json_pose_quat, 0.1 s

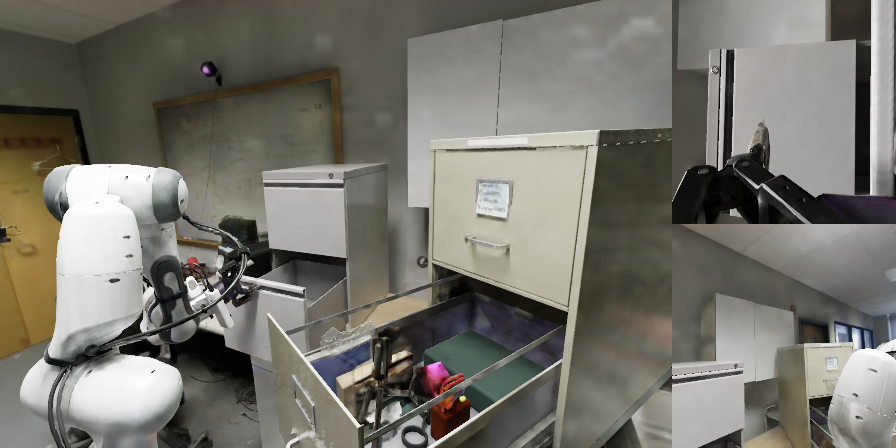R 526 225 376, 92 -28 26, 28 3 -96, 88. Camera -155 -573 764, 80 55 -23, 56 -83 -5
{"arm": {"position": [0.526, 0.225, 0.376], "rotation": [0.508, -0.333, 0.507, -0.611], "gripper": 0.088}}

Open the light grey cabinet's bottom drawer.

{"arm": {"position": [0.531, 0.225, 0.361], "rotation": [0.489, -0.345, 0.523, -0.607]}}
